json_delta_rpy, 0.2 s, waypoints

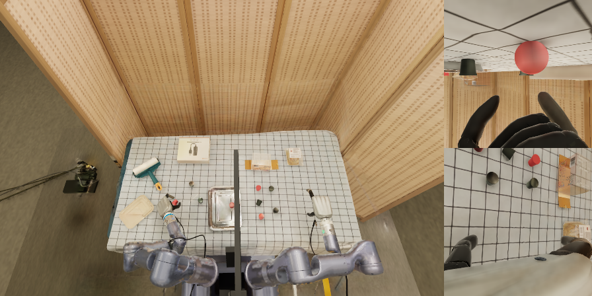R 333 -389 176, 42 37 -83, 88 4 47, 104, tips -7 68 140, -12 157 139, -25 79 102, -36 78 79, -53 79 71. L 366 306 57, 72 -59 -36, 64 77 0, 41, tips 35 90 118, 61 124 135, 54 76 86, 61 79 67, 72 81 52. Camera -83 13 1416, 50 3 -86, 3 -100 -2

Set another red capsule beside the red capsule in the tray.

{"left": {"position": {"x": -0.6, "y": 12.7, "z": -5.4}, "rotation": {"roll": 0.4, "pitch": 0.3, "yaw": 4.4}, "grip": 0.48, "thumb": {"thumb_x": -0.3, "thumb_y": 0.4, "thumb_z": -0.5}, "index": {"index_x": 0.0, "index_y": -0.7, "index_z": -0.1}}}
